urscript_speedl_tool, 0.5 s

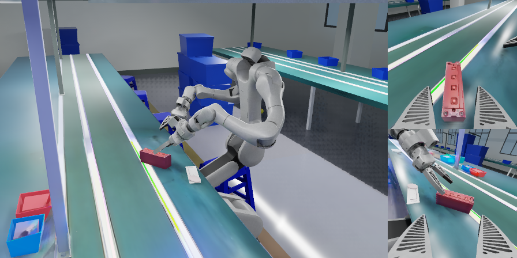R -134 704 1891, -33 48 -82, -94 -14 30, 119. L -170 728 1691, -64 65 41, 54 0 84, 104. Camera 832, 0 34 94, 100 0 0

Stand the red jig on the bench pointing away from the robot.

speedl(in_tool([0.000, -0.001, 0.000, 0.00, 0.00, 0.00]), a=5) # right
rq_move(2) # right
speedl(in_tool([0.001, 0.000, 0.109, 0.00, 0.00, 0.00]), a=5) # left
rq_move(34) # left
